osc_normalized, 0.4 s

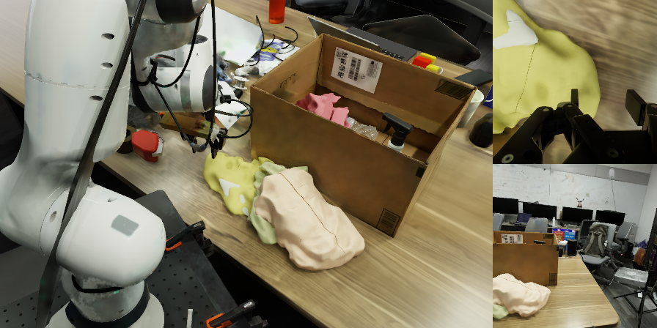R 340 375 75, 0 0 -100, -62 78 0, 55. Camera 41 -386 845, 35 61 -71, 87 -50 0

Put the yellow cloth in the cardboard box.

[-0.001, 0.000, -0.155, 0.000, 0.000, 0.000, -0.26]
